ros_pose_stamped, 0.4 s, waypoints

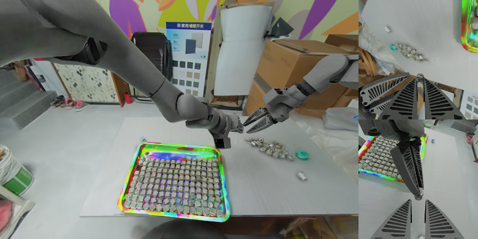R 548 -291 206, 14 49 -86, 97 10 22, 33. L 541 -247 202, 46 -66 -60, 42 75 -51, 16. Base. Camera 50 26 654, 78 0 -63, 0 -100 0
right_pose: {position: {x: 0.5479, y: -0.2912, z: 0.2065}, orientation: {x: -0.624, y: -0.734, z: -0.242, w: 0.110}}
right_gripper: {position: 0.0326}
left_pose: {position: {x: 0.5410, y: -0.2468, z: 0.2015}, orientation: {x: 0.122, y: 0.885, z: -0.331, w: 0.303}}
left_gripper: {position: 0.0158}
base: {forward: 0.0000, left: 0.0000, turn_left: 0.000}

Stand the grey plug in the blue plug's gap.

right_pose: {position: {x: 0.5485, y: -0.2919, z: 0.2083}, orientation: {x: -0.624, y: -0.735, z: -0.242, w: 0.109}}
right_gripper: {position: 0.0342}
left_pose: {position: {x: 0.6172, y: -0.1501, z: 0.1976}, orientation: {x: -0.069, y: 0.906, z: -0.267, w: 0.320}}
left_gripper: {position: 0.0105}
